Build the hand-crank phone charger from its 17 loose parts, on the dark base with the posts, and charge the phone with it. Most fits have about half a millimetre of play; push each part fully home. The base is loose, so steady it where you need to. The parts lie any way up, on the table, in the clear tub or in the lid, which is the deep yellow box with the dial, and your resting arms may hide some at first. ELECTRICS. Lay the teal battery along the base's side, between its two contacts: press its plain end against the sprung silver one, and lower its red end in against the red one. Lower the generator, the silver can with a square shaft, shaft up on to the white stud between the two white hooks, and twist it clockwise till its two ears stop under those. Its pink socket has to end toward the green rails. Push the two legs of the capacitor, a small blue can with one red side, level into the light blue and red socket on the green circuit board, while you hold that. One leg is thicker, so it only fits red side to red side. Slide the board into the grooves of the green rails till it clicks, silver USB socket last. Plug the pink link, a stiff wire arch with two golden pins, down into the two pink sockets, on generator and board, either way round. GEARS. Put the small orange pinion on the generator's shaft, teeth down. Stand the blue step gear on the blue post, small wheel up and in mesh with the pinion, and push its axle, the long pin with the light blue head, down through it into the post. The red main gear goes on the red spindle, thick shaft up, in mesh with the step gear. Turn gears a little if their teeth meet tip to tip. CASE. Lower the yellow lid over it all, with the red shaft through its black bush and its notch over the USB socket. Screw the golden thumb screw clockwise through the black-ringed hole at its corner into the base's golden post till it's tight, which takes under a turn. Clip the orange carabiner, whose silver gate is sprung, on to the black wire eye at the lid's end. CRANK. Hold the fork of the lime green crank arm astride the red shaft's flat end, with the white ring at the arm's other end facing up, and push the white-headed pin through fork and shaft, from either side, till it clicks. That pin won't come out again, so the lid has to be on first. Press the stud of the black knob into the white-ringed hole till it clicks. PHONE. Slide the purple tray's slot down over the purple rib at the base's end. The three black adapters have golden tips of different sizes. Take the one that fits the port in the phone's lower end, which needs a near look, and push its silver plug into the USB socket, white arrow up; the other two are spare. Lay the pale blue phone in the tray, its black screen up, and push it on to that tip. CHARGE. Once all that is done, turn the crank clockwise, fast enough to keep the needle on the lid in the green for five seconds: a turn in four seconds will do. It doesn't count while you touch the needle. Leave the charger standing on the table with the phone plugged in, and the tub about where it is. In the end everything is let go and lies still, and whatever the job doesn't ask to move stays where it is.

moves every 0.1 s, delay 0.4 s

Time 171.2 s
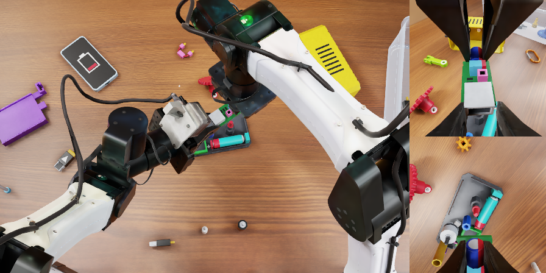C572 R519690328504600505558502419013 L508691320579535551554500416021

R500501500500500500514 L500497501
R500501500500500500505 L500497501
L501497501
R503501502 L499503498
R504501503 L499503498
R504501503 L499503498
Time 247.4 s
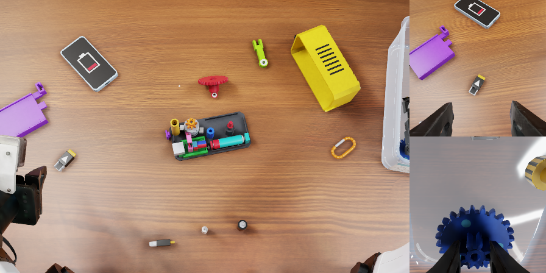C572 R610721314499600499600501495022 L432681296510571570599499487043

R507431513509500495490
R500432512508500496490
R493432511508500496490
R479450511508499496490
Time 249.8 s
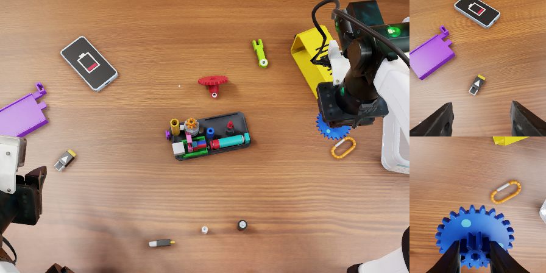C572 R561689318499600498600501508022 L432681296510571570599499487043

R463488508503503502490
R455488509503502502490
R466489507503502502490
R466489507503503502490
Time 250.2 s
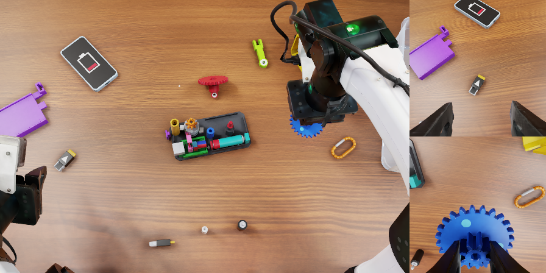C572 R550689319500600498600501510022 L432681296510571570599499487043

R463488508503503502490
R454489508503502502490
R465490506502502502490
R466490506502502502490
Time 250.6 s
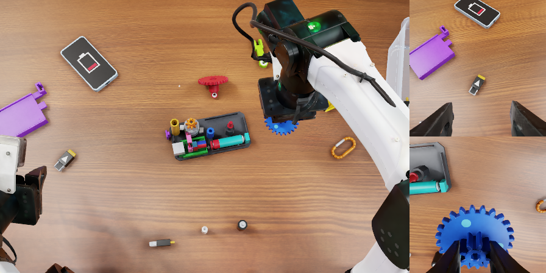C572 R538689321500600498599501511022 L432681296510571570599499487043

R463488507502502503490
R454488508503501503490
R465489505503501503490
R472502504502502502490
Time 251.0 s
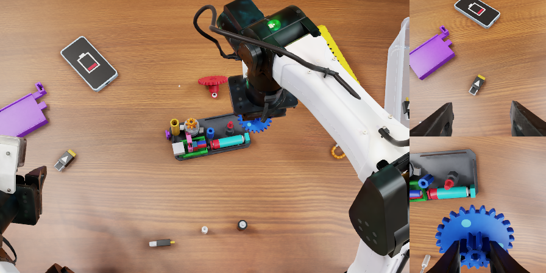C572 R526690322500600497599501513022 L432681296510571570599499487043

R475514503501503502490
R473522503501502501490
R479526502
R489525499
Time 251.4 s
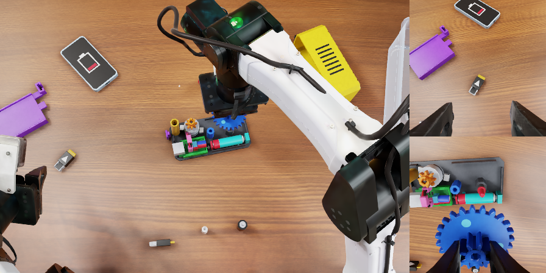C572 R515690323500600497599501515022 L432681296510571570599499487043

R498523498
R499519498
R499513499
R499510499
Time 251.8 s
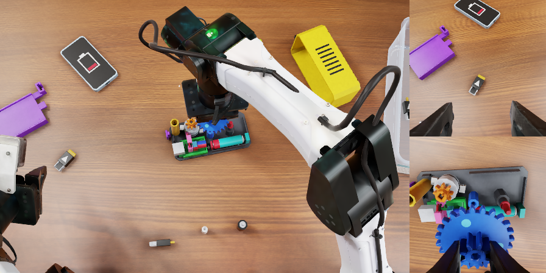C572 R508698324499600498599501515022 L432681296510571570599499487043

R498508500
R498508500
R498508500
R499508500
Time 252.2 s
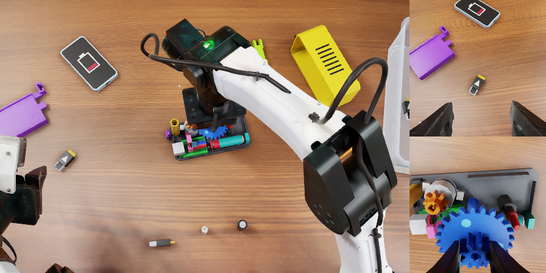C572 R508705323499600498599501514022 L432681296510571570599499487043

R499507500
R499506500
R498503500
hold
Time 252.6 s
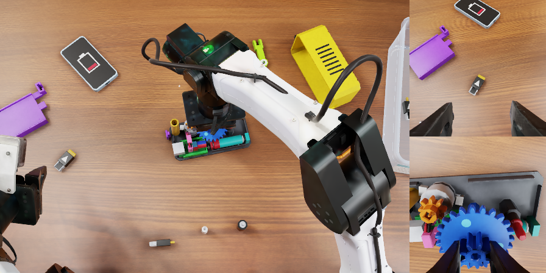C572 R508708323499600498599501514022 L432681296510571570599499487043

R498499501
R498499501
R498499501
R498499501
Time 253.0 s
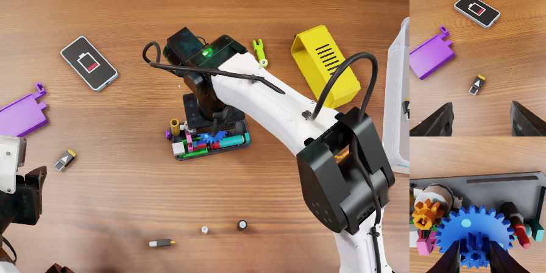C572 R508710323499600498599501514022 L432681296510571570599499487043

R498499501
R498499501
R498498501
R498498501
R498498501
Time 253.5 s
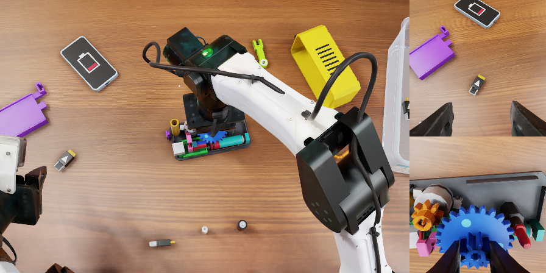C572 R508711323499600498599501513022 L432681296510571570599499487043

R499498501
R499498501
R499498501
R499498501
R499498501
R499498501
R499498501
R499498501
R499498501
R499498501
R499498501
R499498501
R499498501
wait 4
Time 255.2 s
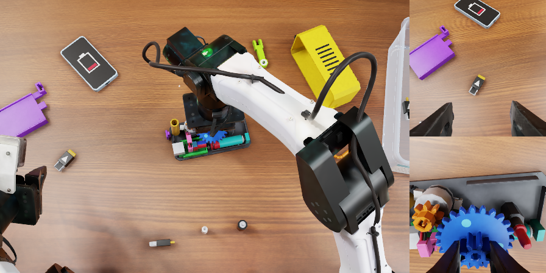C572 R508711323499600498599501513022 L432681296510571570599499487043

R500501500
hold
R500502500
R499503500
R500504500
R500505499
R501507499
R502509498500499499490
R502511497
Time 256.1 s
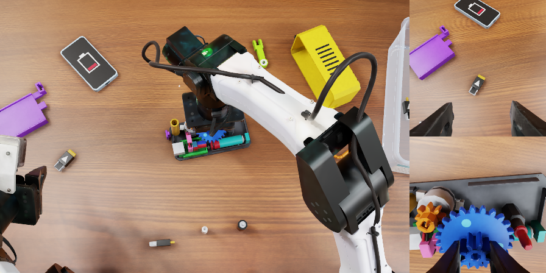C572 R508710324499600498599501513022 L432681296510571570599499487043

R504514495
R504513495
R503511495
R503510494498500498490
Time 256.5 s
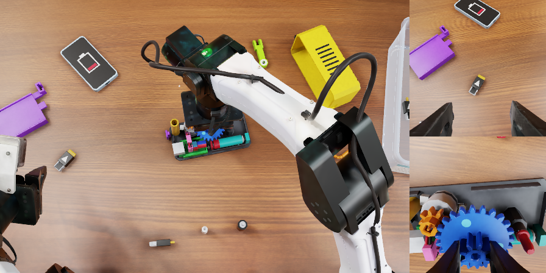C572 R507711325498600500599502513022 L432681296510571570599499487043

R503510494
R503510495
R503510495
R503510495
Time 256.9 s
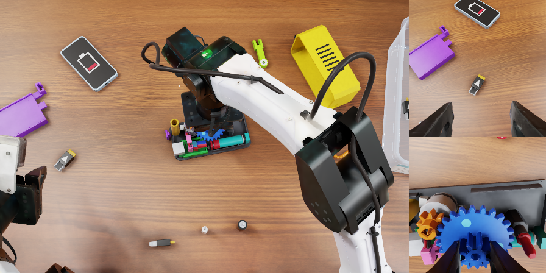C572 R507711325498600500599502513022 L432681296510571570599499487043

R503510495
R503510495
R502505497499500499490
R501500499
R502495496499498499490
R504490494498496498490
R503490494498496498490
R501490498499497500490
R499494503
R499497503
R500498503
R501498502
R501498502
